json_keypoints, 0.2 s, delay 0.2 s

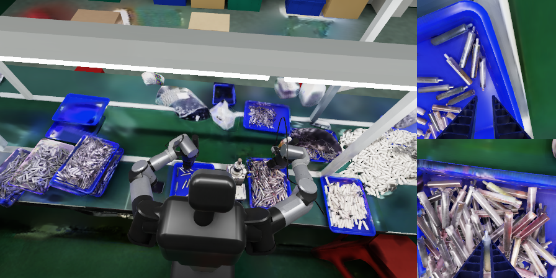R 438 -402 71, 14 20 -97, 19 -97 -17, 10. L 420 101 70, 4 0 -100, 95 -30 4, 22. Camera -183 -10 1378, 53 1 -85, 6 -100 3
{"right": {"points": [421.5, -425.6, 187.3, 435.6, -387.1, 73.5, 441.2, -416.2, 68.4]}, "left": {"points": [415.4, 101.3, 190.1, 440.0, 95.1, 71.0, 399.8, 107.7, 69.4]}}

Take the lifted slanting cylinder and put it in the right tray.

{"right": {"points": [421.2, -425.4, 187.4, 433.6, -379.0, 75.0, 442.4, -424.2, 67.0]}, "left": {"points": [415.0, 102.6, 165.1, 439.2, 96.4, 45.9, 399.9, 108.8, 44.4]}}
